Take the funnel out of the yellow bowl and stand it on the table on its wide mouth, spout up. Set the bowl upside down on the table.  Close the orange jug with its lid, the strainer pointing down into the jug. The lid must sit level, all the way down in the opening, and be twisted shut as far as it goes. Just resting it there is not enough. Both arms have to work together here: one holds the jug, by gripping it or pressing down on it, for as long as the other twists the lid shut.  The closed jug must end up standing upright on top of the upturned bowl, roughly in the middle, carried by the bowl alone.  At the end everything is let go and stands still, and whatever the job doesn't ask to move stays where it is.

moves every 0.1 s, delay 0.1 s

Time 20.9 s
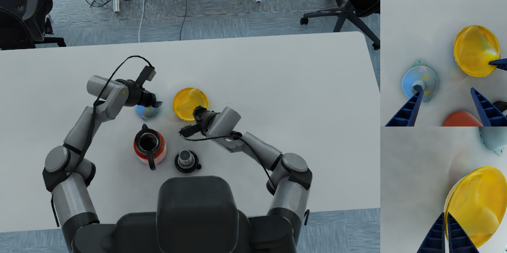C572 R511832365471587539460452578004e576755293 L469806375541587528584477451072e418740297

R500483502499501502498 L506495495498501495500
R500484499496503508498 L507495495498501495500
R499484497494505513498 L507496495498500495500
R503487496492506515498 L508496494498500495500
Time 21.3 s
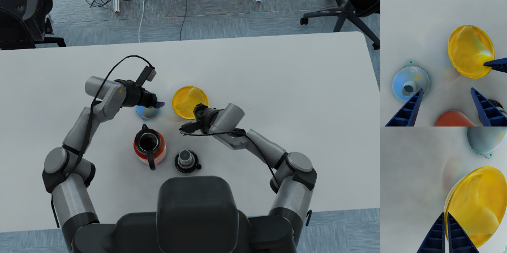C572 R510826364465587536465453581004e579753293 L472804374547584526582470451072e417741296

R502488495491507516498 L508496494498501494500
R504489496491508516498 L508495494498501494500
R503490495491507516498 L507496494497500495500
R504491495491507516498 L507496494497501495500
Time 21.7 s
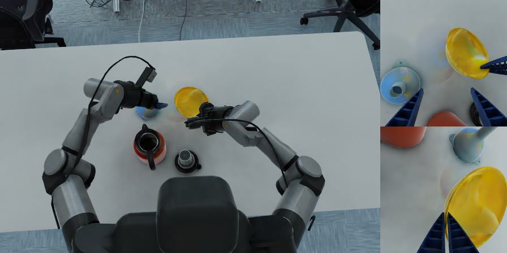C572 R509821361449581527483459590004e584753290 L475803371553581523579462452072e417742296

R504491495491508516498 L508496494498501495500
R504492495491508516498 L507496495498500495500
R504492495491507516498 L508496494498500494500
R504492495491508516498 L508496494498501494500
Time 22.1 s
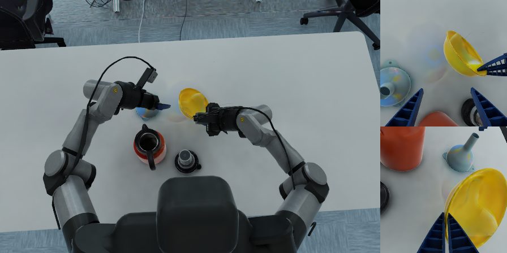C572 R509817359433571522500470596003e587755286 L478801369559578521576455453072e417743295

R503491494491508517498 L508497494498501495500
R502492493490507517498 L508496495498500495500
R503492494490507516498 L507497494497500494500
R502491495490507516498 L508497493497501494500
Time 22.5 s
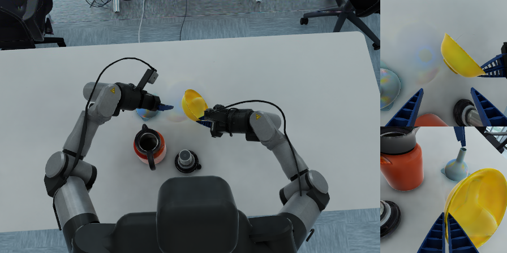C572 R510812356419554520516488598003e588759281 L482800367566573518571447454072e417745294

R502491494490507517498 L507497494498501495500
R502492494490507517498 L508496495498501495500
R502493494490508516498 L508497494498500494500
R502492494491508516498 L508497494498500494500e498500499
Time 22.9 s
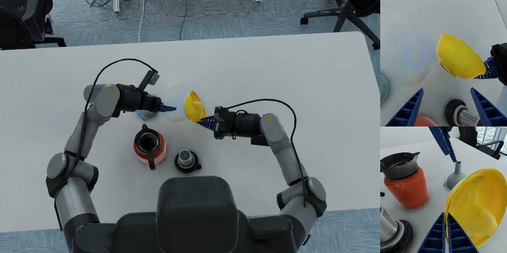C572 R510808353410537522526508596003e587763276 L485799365571568515567441455072e418746294

R502491493491507517498 L507497494498501494500e498499500
R502492493490507517498 L506497495498501495500
R502492494490507517498 L507497495498500495500
R502492493490507517498 L508497494497501495500
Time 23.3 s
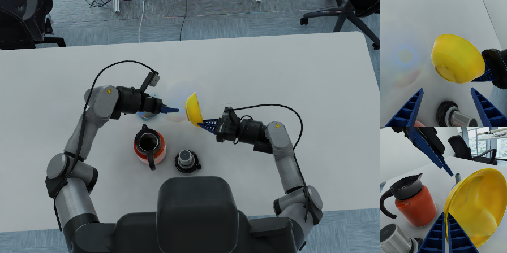C572 R510804351406520526531526592003e585766272 L488798363576563513562435456072e418747293

R502492494491507516498 L508497494498501495500
R502496496494504509498 L505497498499500496500
R502496496494504509498 L504498497499500497500
R502493496494505511498 L505497496499500496500
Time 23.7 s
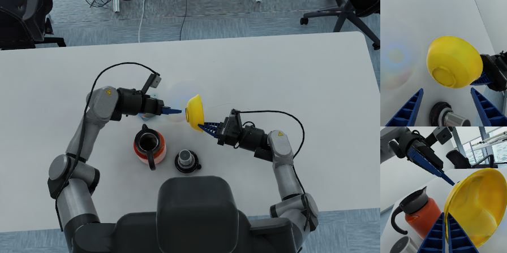C572 R511801349405505532531543585003e583770267 L490797361580559511558430458072e419748293

R501495495494504511498 L505497496499501496500
R501494496495503510498 L505497496499501496500
R502495497495504509498 L505497497498500497500
R502496497494504509498 L504498497499500497500
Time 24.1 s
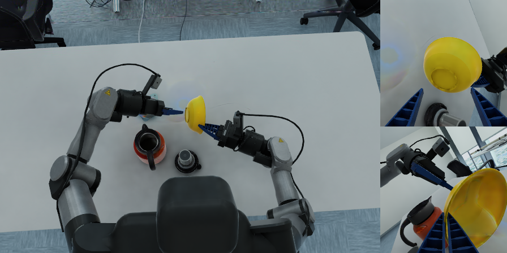C572 R511799347407495537528554579003e581772263 L492796360583555510554427459072e419750292

R501496497495503508498 L504498497499500497500
R501495497496503507498 L503499497
R502496497497503506498 L503498498499501498500e499497502
R502496498497503506498 L503498498499501497500e499497502
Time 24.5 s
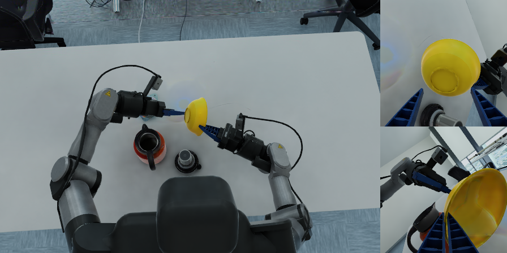C572 R512797346409489541526561575003e580774260 L494796359585553509551424459072e419750292

R501496498497503506498 L501499499
R501496498497502506498 L502498499500500499500
R501497498497502505498 L502498499500500498500
R501497498497502505498 L502498498
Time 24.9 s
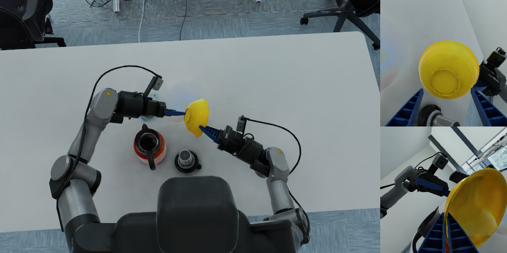C572 R512796345412484544523566571003e578775257 L495796358586551508549423460072e419750292

R501496498497503506498 L503498498499500498500
R501496498497503506498 L503498498499500498500
R501497498497502506498 L503498498499500497500
R502496498497502506498 L502498498
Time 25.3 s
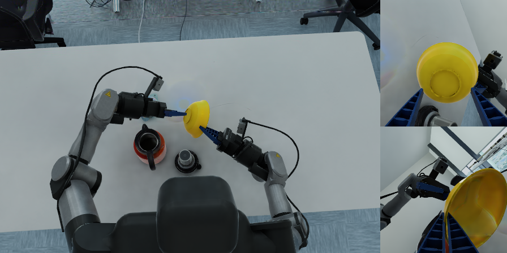C572 R512795344415479548520571567003e577776254 L496795358587549508548421461072e420750292

R502496498496503506498 L502498498499501498500
R501498499498502503498 L502498499
L501498500
L501497500
